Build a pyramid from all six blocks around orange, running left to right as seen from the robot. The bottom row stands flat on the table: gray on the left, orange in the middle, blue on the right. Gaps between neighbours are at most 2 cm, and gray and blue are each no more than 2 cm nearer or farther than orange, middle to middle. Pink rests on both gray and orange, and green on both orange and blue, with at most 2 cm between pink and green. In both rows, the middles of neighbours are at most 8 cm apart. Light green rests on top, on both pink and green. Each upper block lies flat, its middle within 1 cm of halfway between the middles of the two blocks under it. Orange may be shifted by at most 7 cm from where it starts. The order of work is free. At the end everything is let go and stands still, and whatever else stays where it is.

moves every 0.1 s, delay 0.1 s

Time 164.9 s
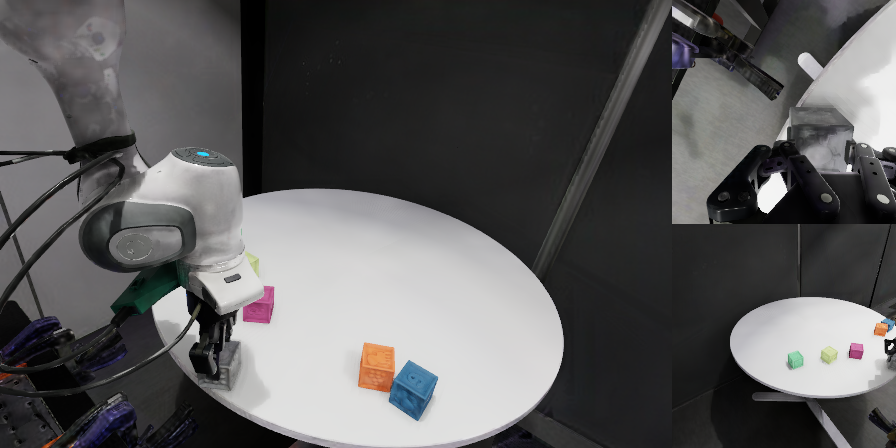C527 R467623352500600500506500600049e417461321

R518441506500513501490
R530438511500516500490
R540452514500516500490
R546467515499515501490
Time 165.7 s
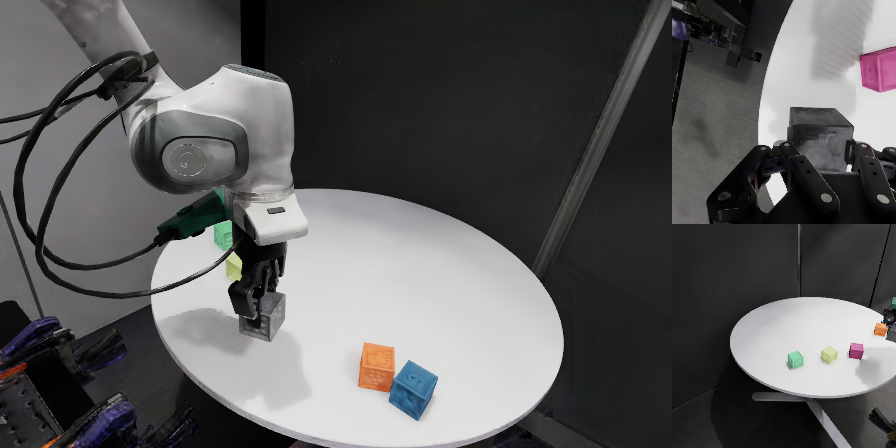C527 R486600358502600502530498596049e409456315

R551514516499513503490
R553516517499514503490
R551516517499514503490
R548517516499514504490
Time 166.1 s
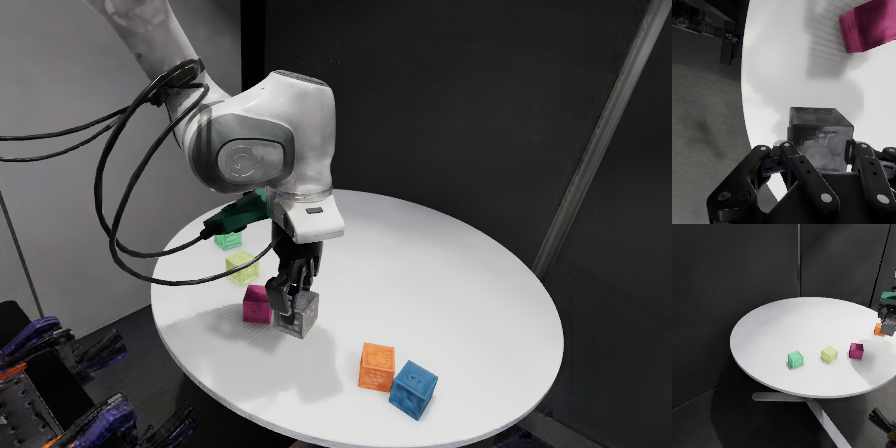C527 R499601361503600501540498592049e417460320

R542517515500513504490
R536516513500511504490
R530515511500510503490
R524513509500508503490
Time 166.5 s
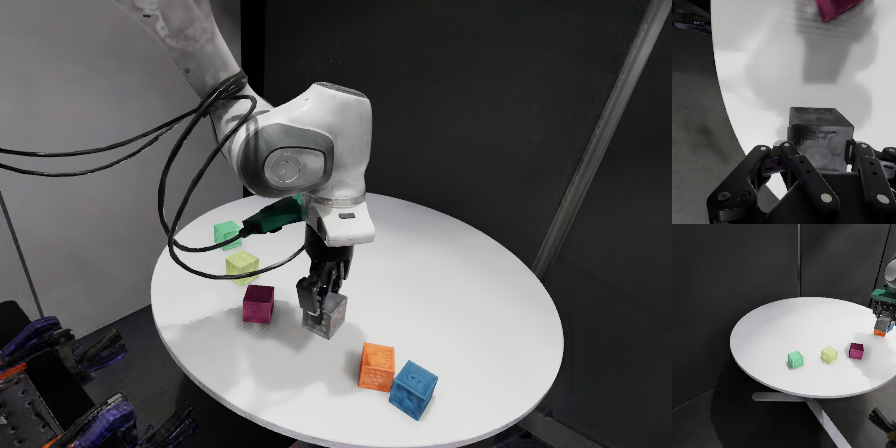C527 R509603364502600501549498587049e424465324

R519512507500508503490
R516511506500507503490
R515510506500507503490
R514510506500506503490
